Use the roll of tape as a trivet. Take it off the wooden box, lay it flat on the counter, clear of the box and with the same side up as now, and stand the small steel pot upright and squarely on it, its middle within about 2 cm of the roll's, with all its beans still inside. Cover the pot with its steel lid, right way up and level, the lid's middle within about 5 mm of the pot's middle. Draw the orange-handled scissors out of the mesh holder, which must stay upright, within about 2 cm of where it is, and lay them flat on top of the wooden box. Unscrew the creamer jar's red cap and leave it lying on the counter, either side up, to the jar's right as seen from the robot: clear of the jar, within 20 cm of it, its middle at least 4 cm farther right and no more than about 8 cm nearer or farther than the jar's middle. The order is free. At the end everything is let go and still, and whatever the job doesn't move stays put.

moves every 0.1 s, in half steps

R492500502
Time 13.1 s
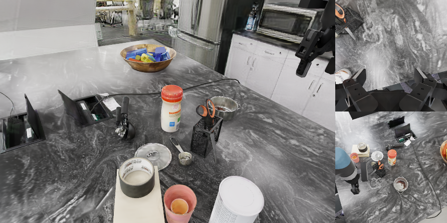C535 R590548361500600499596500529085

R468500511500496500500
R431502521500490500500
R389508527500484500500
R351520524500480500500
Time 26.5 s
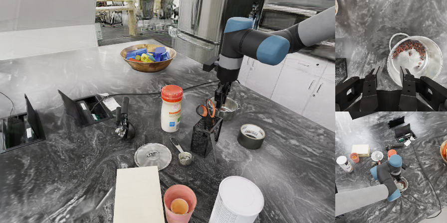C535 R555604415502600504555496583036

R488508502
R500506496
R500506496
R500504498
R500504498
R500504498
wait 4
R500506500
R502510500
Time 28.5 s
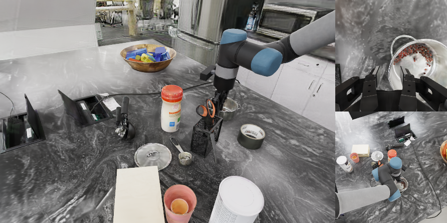C535 R554614415502600503555496583036

R502522500
R502520500
R502516500
R502514500
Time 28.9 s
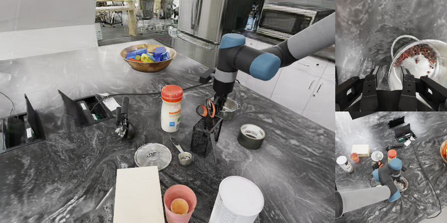C535 R554617415502600503555496583036

R502508500500500500464
R502504500500500500464
R502502500500500500465
R502502500500500500479
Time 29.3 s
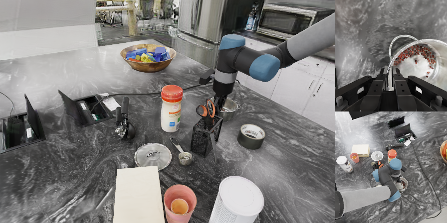C535 R554617415502600503555496583006

R502502500500500500493
R502500500500500500495
R502500500500500500495
R502500500500500498495
R504474498
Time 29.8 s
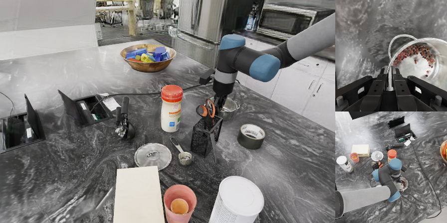C535 R554617415502600504555496584005

R504448494
R511424474
R516418457
R518430455
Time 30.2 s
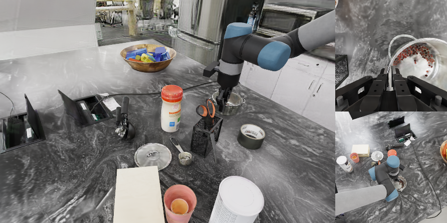C535 R556606410503600503555496584005

R515448465
R507474482
R504486492
R500494500
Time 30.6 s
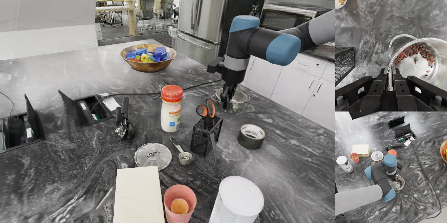C535 R558602406503600503555496584005

R500494500
R500496500
hold
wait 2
R505494480
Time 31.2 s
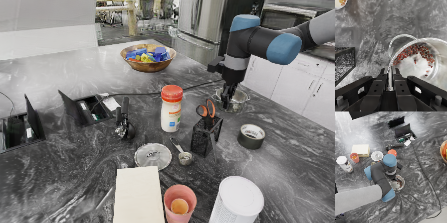C535 R558601406503600504555496583005

R523488429
R549482368
R567484329
R569492337
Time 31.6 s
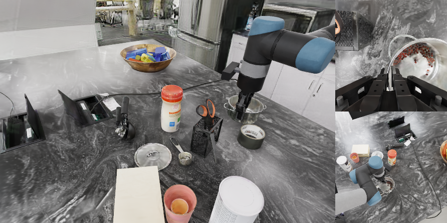C535 R567599383503600503555496584005

R553500382
R526502445
R505500486
hold
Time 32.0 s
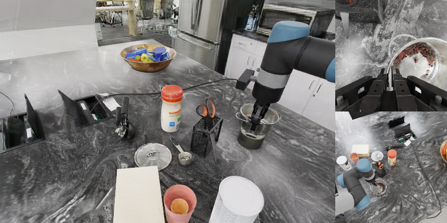C535 R572599373503600504555496583005

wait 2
R500506502
R502510502
R504520504
R506526504
R506528504
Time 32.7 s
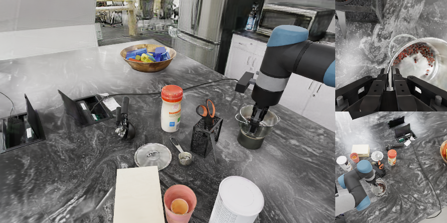C535 R572601373502600504555495584005

R504524502
R504518502
R502514502
R504510502
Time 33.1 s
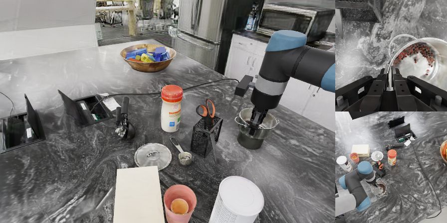C535 R572604373502600504555495584005

R502506500
R502504500498500500525
R502504500498500500525
R502504500498500500525
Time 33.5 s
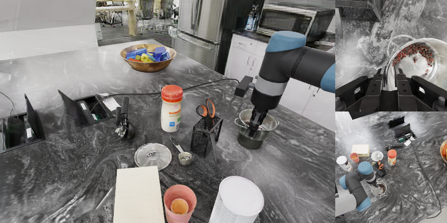C535 R572604373502600503555496584021

R500502500500500500515
R500482500
R500464500
R494426494500496500500
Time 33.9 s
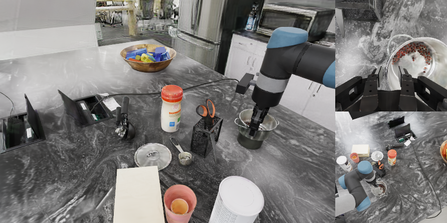C535 R573602373503600503555496584030

R486404491500492500500
R463390476500480502500
R446398464500470502500
R434404451498462502500
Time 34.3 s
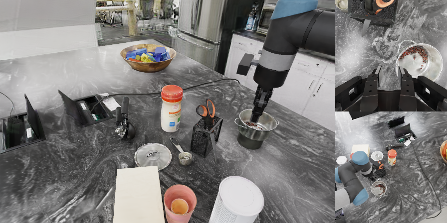C535 R566583368502600503543497590030

R432404449498460500500
R432404449498460500500
R432404449500460502500
R446424458500468502500
